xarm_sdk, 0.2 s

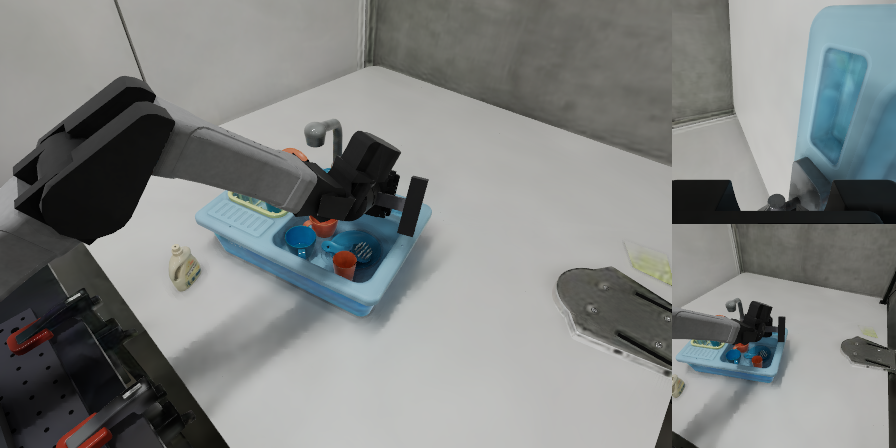R 650 -13 148, 80 37 -47, -45 -16 -88, 22. Camera 214 -394 568, 53 51 -68, 70 -72 0
arm.set_servo_cartesian([650.2, -12.5, 147.5, -118.2, 2.2, -66.1])
arm.set_gripper_position(252)

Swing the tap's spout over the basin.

arm.set_servo_cartesian([648.4, 3.3, 148.2, -117.8, 2.7, -63.7])
arm.set_gripper_position(248)
